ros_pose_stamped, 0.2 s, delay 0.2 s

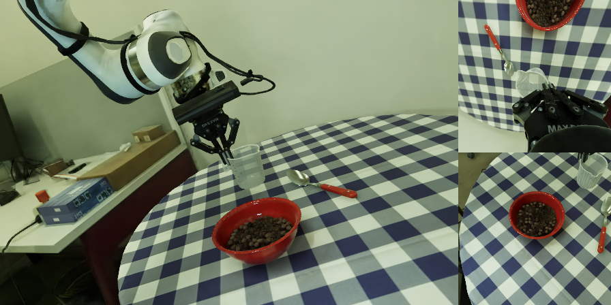R 663 98 110, 7 -6 -100, -70 71 -9, 4. Camera 149 -384 348, 70 65 -30, 56 -76 -32
pose: {position: {x: 0.6628, y: 0.0982, z: 0.1097}, orientation: {x: -0.379, y: 0.924, z: -0.041, w: 0.023}}
gripper: {position: 0.0037}

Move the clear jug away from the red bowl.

pose: {position: {x: 0.6723, y: 0.0983, z: 0.0794}, orientation: {x: -0.361, y: 0.931, z: -0.050, w: 0.020}}
gripper: {position: 0.0325}
